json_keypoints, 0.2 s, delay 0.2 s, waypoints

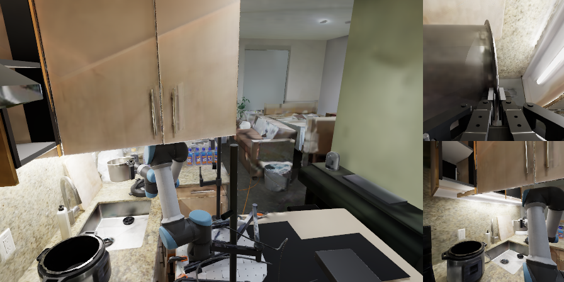R 447 -513 469, 67 -74 6, -4 4 100, 4. Camera 91 998 1042, -14 -95 -28, -99 15 0
{"arm": {"points": [367.0, -424.4, 462.0, 447.6, -514.0, 456.9, 446.6, -512.9, 481.2]}}

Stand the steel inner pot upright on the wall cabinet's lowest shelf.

{"arm": {"points": [325.4, -547.9, 586.9, 415.3, -627.9, 583.8, 414.5, -627.1, 604.2]}}
